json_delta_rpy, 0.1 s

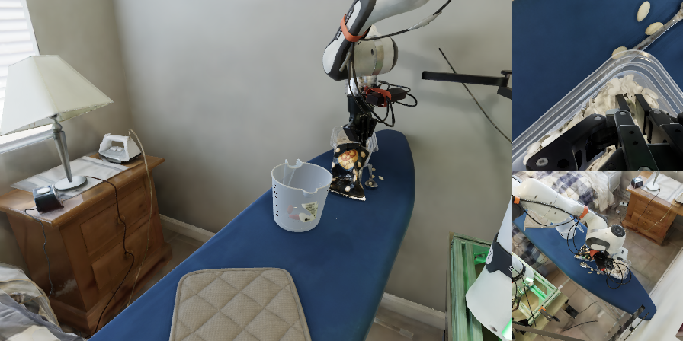R 355 -411 45, -13 6 -99, 45 89 0, 13. Camera 202 590 432, 41 -80 -43, -89 -45 -1

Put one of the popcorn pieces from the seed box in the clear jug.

{"arm": {"position": {"x": 1.2, "y": -0.5, "z": 5.5}}}
